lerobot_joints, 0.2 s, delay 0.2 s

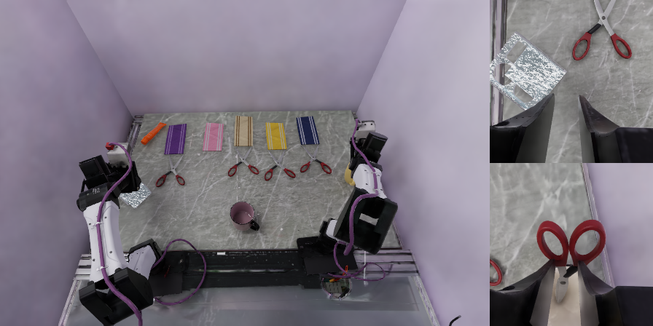R joints -33 70 39 0 -4 -23, 303 -501 136, 75 -40 -52, -29 -91 29, 25. L joints 20 52 48 -40 18 16, 255 351 185, 76 -6 -65, -7 -100 0, 27. Camera -203 -2 923, 55 -4 -84, -11 -99 -2
{"right_j1.pos": -32.7, "right_j2.pos": 70.0, "right_j3.pos": 38.5, "right_j4.pos": -0.3, "right_j5.pos": -3.6, "right_j6.pos": -22.7, "right_grip.pos": 29, "left_j1.pos": 20.1, "left_j2.pos": 51.7, "left_j3.pos": 48.2, "left_j4.pos": -40.2, "left_j5.pos": 17.9, "left_j6.pos": 16.3, "left_grip.pos": 31}

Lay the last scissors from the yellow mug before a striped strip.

{"right_j1.pos": -32.0, "right_j2.pos": 70.6, "right_j3.pos": 40.5, "right_j4.pos": 0.1, "right_j5.pos": -2.8, "right_j6.pos": -21.6, "right_grip.pos": 28, "left_j1.pos": 20.4, "left_j2.pos": 51.7, "left_j3.pos": 48.0, "left_j4.pos": -40.0, "left_j5.pos": 17.9, "left_j6.pos": 16.4, "left_grip.pos": 30}
